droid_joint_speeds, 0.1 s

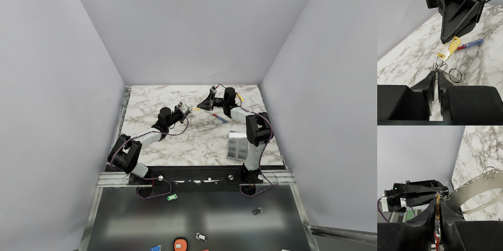R joints 15 112 70 32 -65 70, 400 -25 208, 18 98 -7, 16 -10 -98, 3. L joints -30 86 42 39 21 12, 368 43 192, 64 -76 -10, -76 -62 -18, 3. Camera -169 50 952, 50 -1 -87, -1 -100 0

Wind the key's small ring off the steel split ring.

[0.00, 0.00, 0.00, 0.00, 0.00, 0.00, 1.00, 0.06, 0.15, -0.11, 0.47, 0.09, -0.40, 1.00]
